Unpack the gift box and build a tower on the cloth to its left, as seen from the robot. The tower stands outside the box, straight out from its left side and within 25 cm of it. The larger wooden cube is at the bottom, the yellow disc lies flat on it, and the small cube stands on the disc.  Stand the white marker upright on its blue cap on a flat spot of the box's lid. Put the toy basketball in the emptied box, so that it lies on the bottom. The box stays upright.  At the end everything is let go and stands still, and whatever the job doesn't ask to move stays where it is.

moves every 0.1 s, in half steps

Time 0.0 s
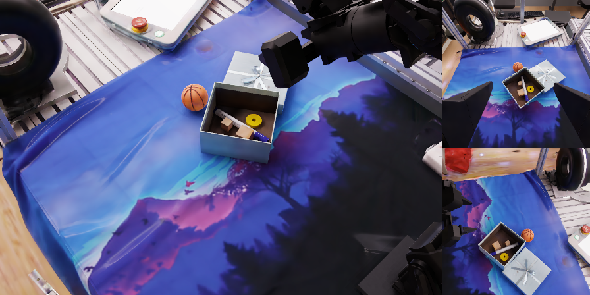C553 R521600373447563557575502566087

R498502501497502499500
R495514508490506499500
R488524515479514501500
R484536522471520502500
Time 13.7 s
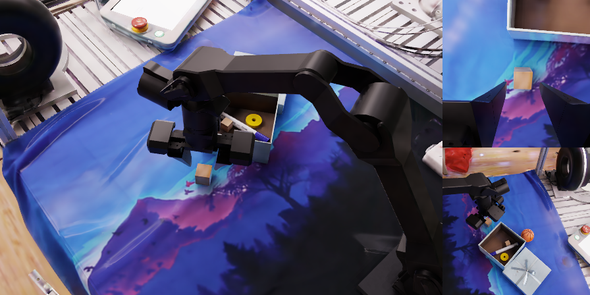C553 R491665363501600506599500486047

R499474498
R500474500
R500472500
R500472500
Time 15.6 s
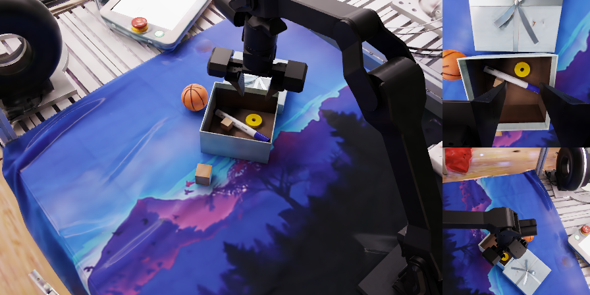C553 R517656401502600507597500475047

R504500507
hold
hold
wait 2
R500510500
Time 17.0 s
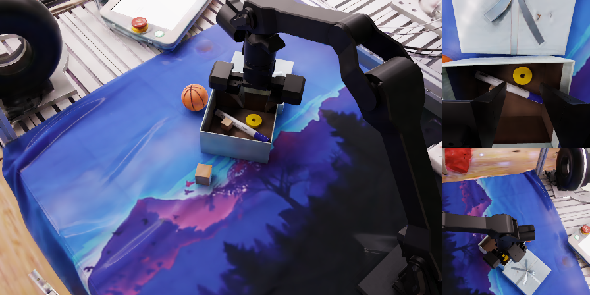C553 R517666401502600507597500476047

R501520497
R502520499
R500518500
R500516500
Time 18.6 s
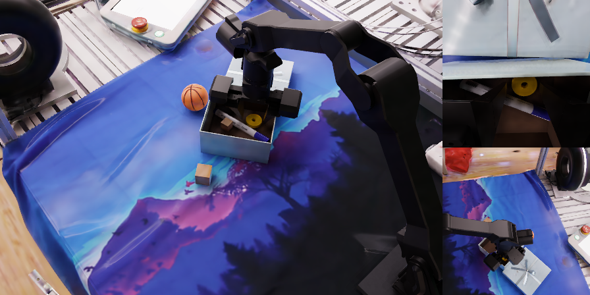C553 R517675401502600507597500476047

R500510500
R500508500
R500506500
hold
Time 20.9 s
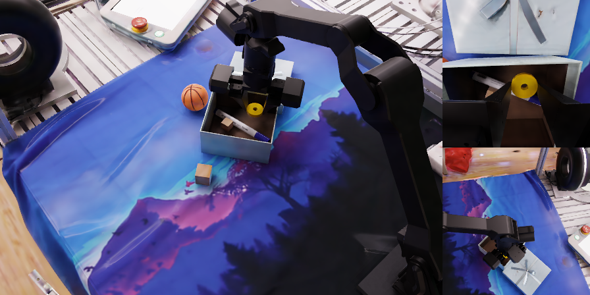C553 R517667401502600506597499476033

R499470498
R497470499
R494472499
R494470499
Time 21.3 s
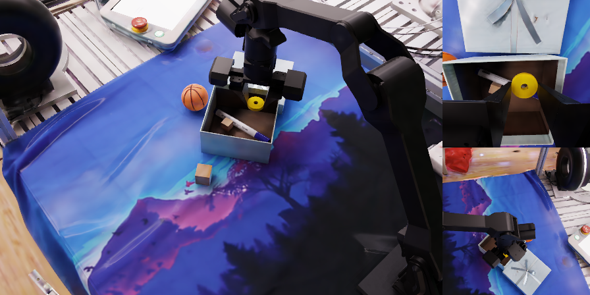C553 R517662401502600506597499476033

R496470498
R497470499
R496472498
R494480499
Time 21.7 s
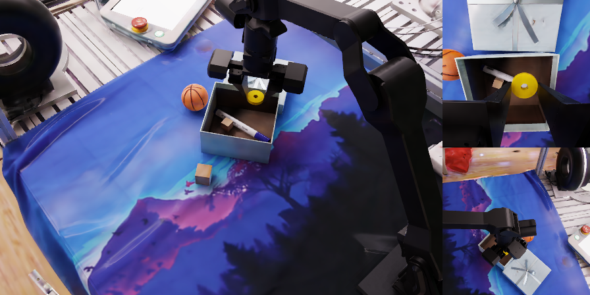C553 R516656400502600506597499476033

R497490499
hold
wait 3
R484500486500488500500
R449502447500462500500
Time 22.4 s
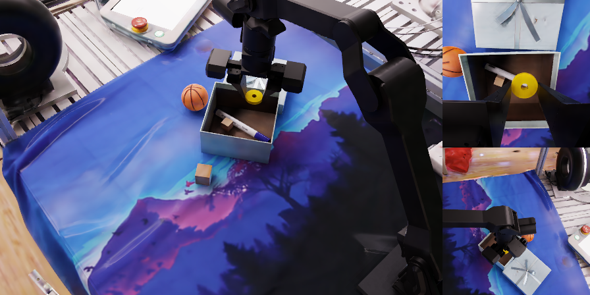C553 R514656398502600507598499481033

R411500398500428500500
R390500359500406500500
R400502345500402500500
R425502358500414500500
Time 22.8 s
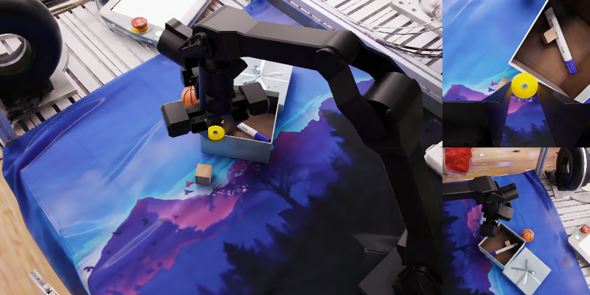C553 R495656371498600506591499541033

R456502407500442500500
R484500460502476499500
R498498494
hold
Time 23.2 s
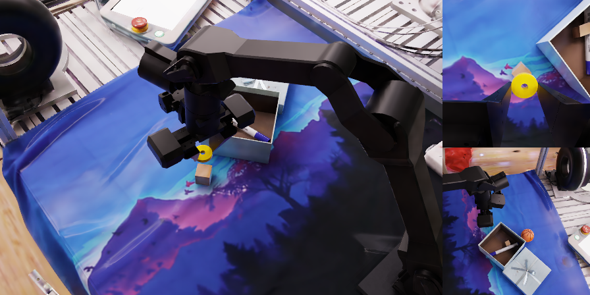C553 R491656363497600506582499557033

hold
hold
R498510501
R498518501
R500518500
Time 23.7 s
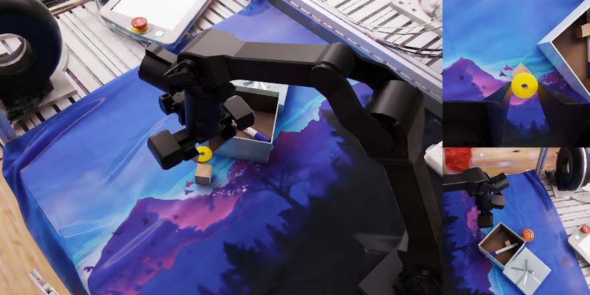C553 R491658363497600506582499557033

R502516499
R502516499
R502518499
R500516500
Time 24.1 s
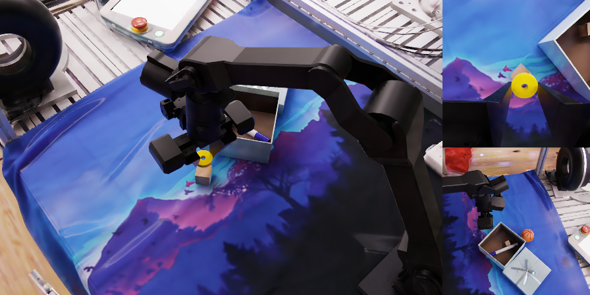C553 R491661363497600506582499557033

R500516500
R500514500
R500512500
R500510500
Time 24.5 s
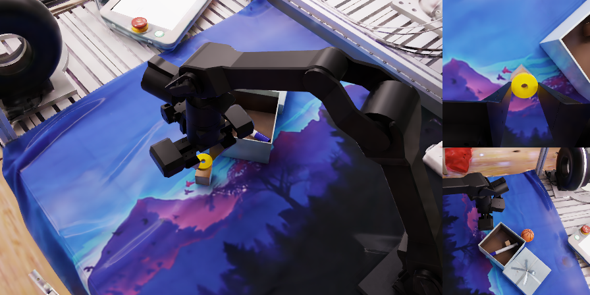C553 R491664363497600506582499557033

R502512499
R502512499
R500510500
R500510500
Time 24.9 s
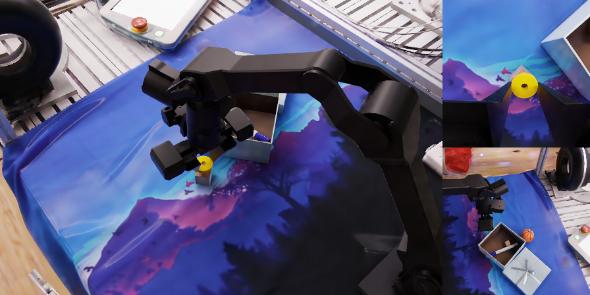C553 R491666363497600506582499557033

R500508500
R500508500
R500510500
R501510497
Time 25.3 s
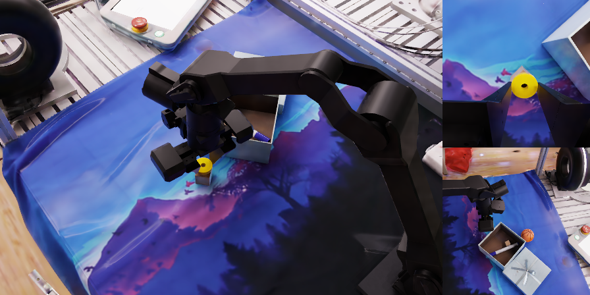C553 R491667363497600506582499557033

R502510499
R502510499
R499510498
R500506500
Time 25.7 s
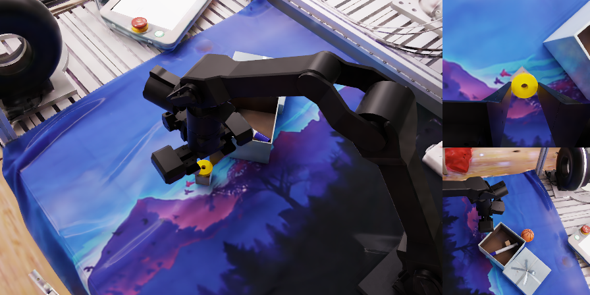C553 R491669363497600506582499557033

hold
hold
hold
R500500500498500501520
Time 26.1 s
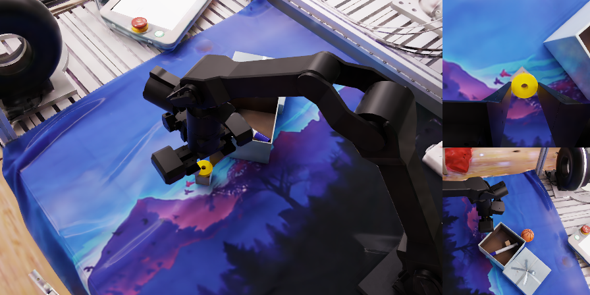C553 R491669363497600506582499557033

R500498500500500500520
R500494500500500500512
R499490498
R500482500
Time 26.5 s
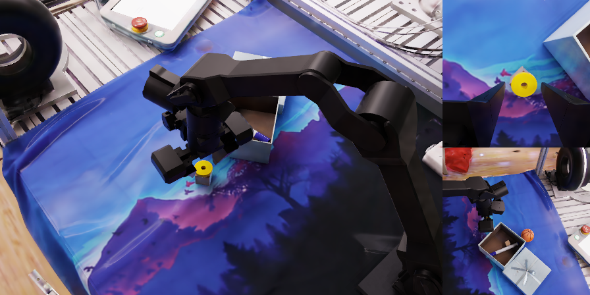C553 R491668363497600506582499557051

R500474500
R500472500
R500472500
R500472500
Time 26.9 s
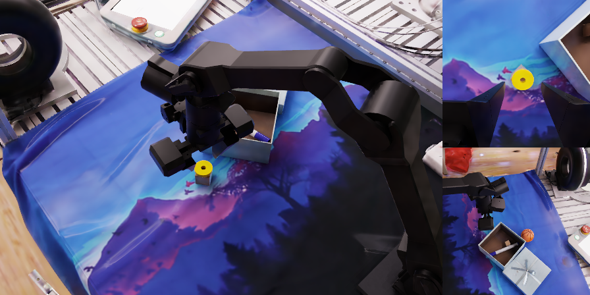C553 R491663363497600506583499556051

R502472499
R502474499
R500472500
R500484500
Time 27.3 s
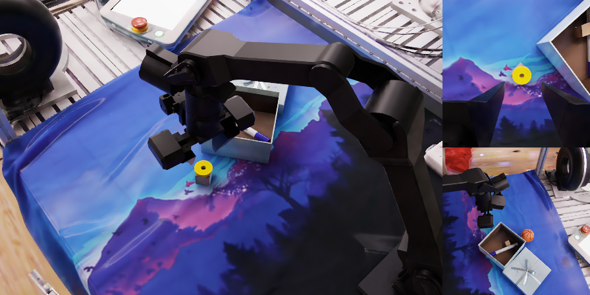C553 R491657363497600506583499556051

R500494500
hold
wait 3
R504500507500498500500
R511498528500492500500
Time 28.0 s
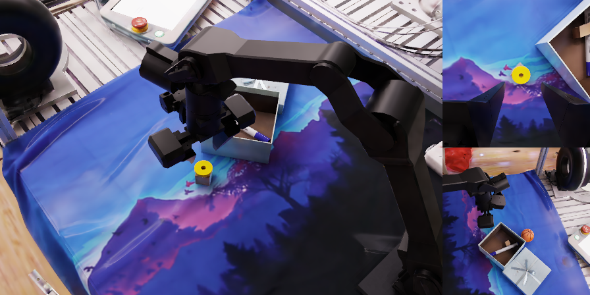C553 R491657363497600506582499557051

R522496557499486498500
R535494580498480497500
R546494594498474497500
R557496599498472497500
